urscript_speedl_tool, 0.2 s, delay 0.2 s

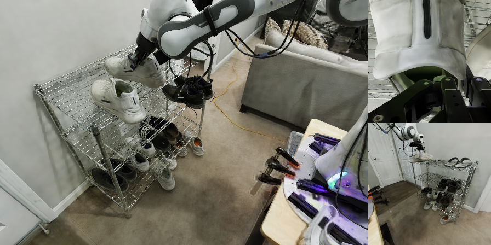R -178 397 722, -48 85 23, -47 -2 -88, 13. Camera 661, 3 70 72, 100 -4 0

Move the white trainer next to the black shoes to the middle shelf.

speedl(in_tool([0.101, -0.003, -0.105, -0.01, 0.18, 0.01]), a=5)
rq_move(254)
